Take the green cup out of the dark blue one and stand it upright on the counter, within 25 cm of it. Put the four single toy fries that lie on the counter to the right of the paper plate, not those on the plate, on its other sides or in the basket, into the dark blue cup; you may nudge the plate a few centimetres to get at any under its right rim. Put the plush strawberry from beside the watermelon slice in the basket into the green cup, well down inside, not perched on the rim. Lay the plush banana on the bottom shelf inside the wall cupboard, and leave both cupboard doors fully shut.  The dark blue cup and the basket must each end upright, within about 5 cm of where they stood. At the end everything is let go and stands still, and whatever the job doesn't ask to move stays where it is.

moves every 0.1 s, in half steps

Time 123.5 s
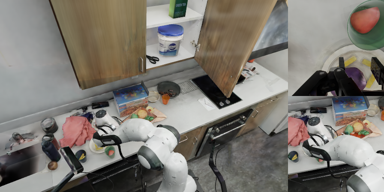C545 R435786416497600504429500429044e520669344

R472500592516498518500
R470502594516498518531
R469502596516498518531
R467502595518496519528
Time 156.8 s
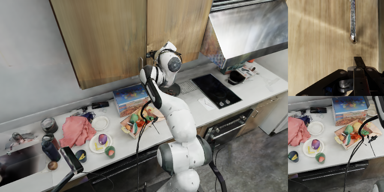C545 R514643498473533590404499472000e543663332

R496500507
R493500513
R492500517
R492500517
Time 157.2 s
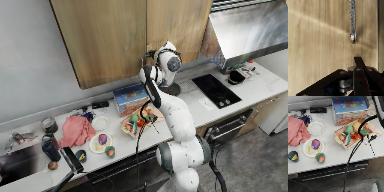C545 R513643499473533590404499471000e542663332

R494500517
R494498515
R497498514
R497498512
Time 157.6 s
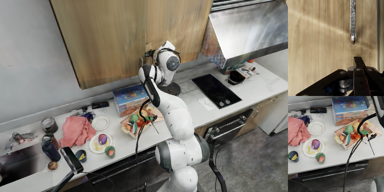C545 R512643501473533590404500471000e541663334

R495498513
R500500500
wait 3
R509500478
R521500454
R531510429500500500540
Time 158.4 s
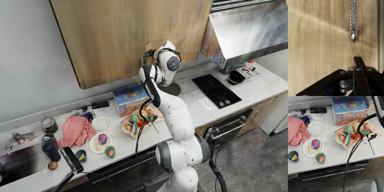C545 R513642500473532591404499472001e542663333

R540522407498500500540
R540536399499500498540
R536544402497498497540
R527546410497498497540
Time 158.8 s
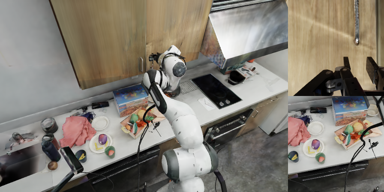C545 R519644491473532591404499472030e547662324

R516538432497498497540
R511536443499500496540
R508534450499500496539
R509534455499502496530
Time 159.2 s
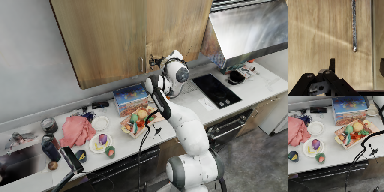C545 R521648484472532590404498471072e551662317

R510530457499502496521
R512528460499502496511
R511524462
R511524463
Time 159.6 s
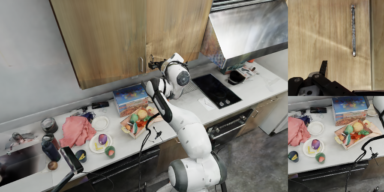C545 R522650481472532590404497471088e553663314

R511524463
R509520469
R506516473
R505514477
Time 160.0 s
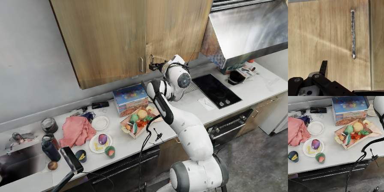C545 R523651480471532590404497471088e553663312

R505512479
R505512481499502494500
R505510481499502494500
R504508482
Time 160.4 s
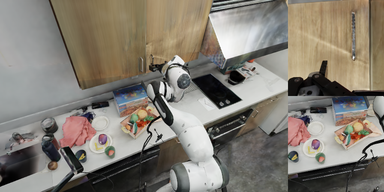C545 R523652478472533590404500471088e554663310

R503506488
R502504492
hold
hold
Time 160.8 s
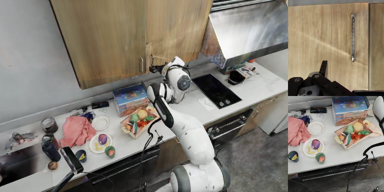C545 R523653477473533590404500471088e554663308

R499500504
R499498504
R499498504
R499498504
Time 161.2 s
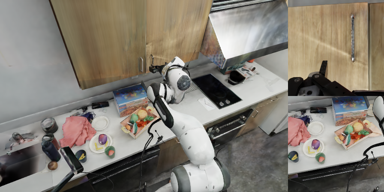C545 R523653477473533590404500472088e554663308

R499498504
R499498504
R499498504
R499498504
R499498504
R499498504
R499498504
R501498504
R501498504
R501498504
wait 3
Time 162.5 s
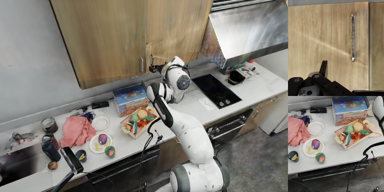C545 R523653477473533591404500472088e554663309

hold
hold
hold
hold
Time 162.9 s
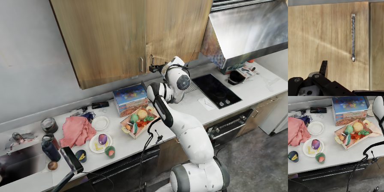C545 R523653477473533591404500472088e553663309

hold
hold
hold
hold
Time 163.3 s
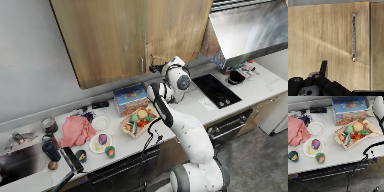C545 R523653477473533591404500472088e554663309

hold
hold
hold
hold
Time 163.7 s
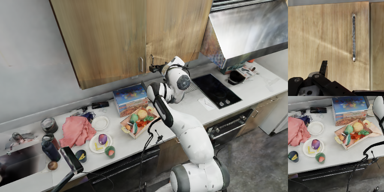C545 R523653477473533591404500472088e554663309

done
